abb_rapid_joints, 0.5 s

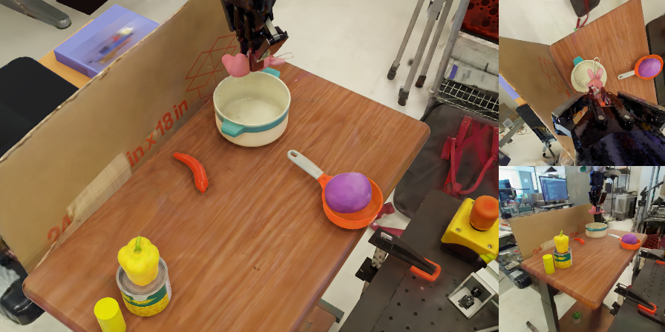R joints -9 25 -6 -103 1 129 -84, 635 -165 153, 1 -3 -100, -94 35 -2, 22. Camera 218 385 743, 39 -50 -77, -79 -61 0
MoveAbsJ [-8.8,25.2,-5.9,-102.7,1.2,129.1,-84.4], vmax, fine, tool0;
g_MoveTo 21.7;

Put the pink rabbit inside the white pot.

MoveAbsJ [-10.4,37.2,-4.5,-100.0,3.7,137.1,-86.8], vmax, fine, tool0;
g_MoveTo 0.0;
